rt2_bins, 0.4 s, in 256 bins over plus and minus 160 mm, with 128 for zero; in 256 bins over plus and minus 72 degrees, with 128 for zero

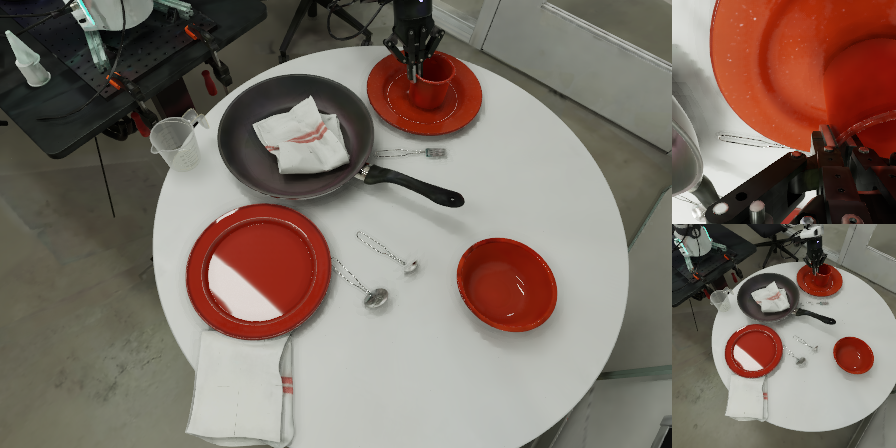R 593 304 81, 44 -27 -86, 51 86 -1, 7. Camera 922 -329 741, -30 35 -89, 75 67 1

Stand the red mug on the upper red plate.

0 128 128 128 128 128 128 171
